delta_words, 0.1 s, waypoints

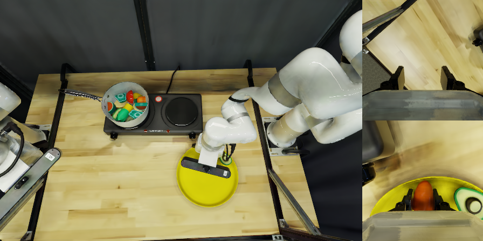R 114 868 230, 0 100 0, 96 0 -26, 32. L -395 600 111, 0 100 0, 57 0 82, 59. Camera 886, 1 91 40, 100 -1 0

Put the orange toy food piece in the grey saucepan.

R up 8 cw 1 close 32 L right 0 tipaway 0 open 1
